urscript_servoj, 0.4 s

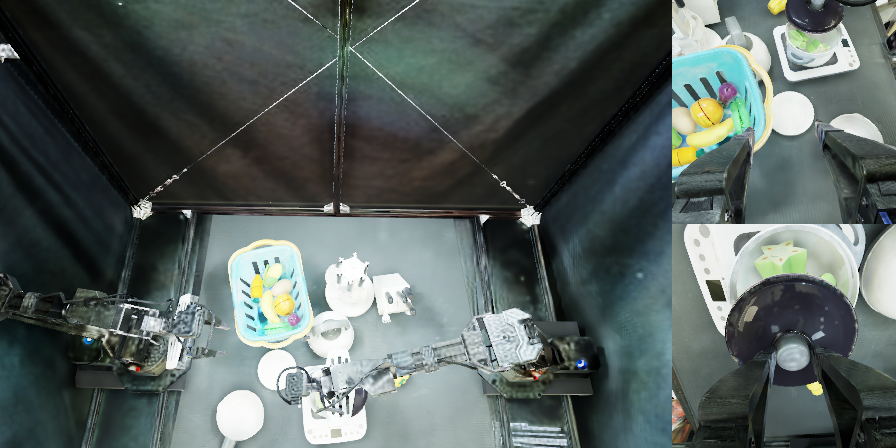R joints 12 24 -14 1 81 11, -102 -19 141, 0 -3 -100, 100 2 0, 26. L joints -9 -63 57 7 45 -9, -10 248 235, -4 -77 -63, -100 5 1, 49. Camera -215 16 1249, 44 -1 -90, 1 -100 2
servoj([0.2019, 0.4181, -0.2487, 0.0121, 1.4136, 0.1981]) # right
rq_move(162) # right
servoj([-0.1578, -1.0930, 1.0022, 0.1256, 0.7789, -0.1643]) # left
rq_move(77) # left

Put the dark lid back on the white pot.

servoj([0.1967, 0.4072, -0.2630, 0.0099, 1.4144, 0.1887]) # right
rq_move(212) # right
servoj([-0.1500, -1.0783, 1.0141, 0.1293, 0.7779, -0.1616]) # left
rq_move(74) # left
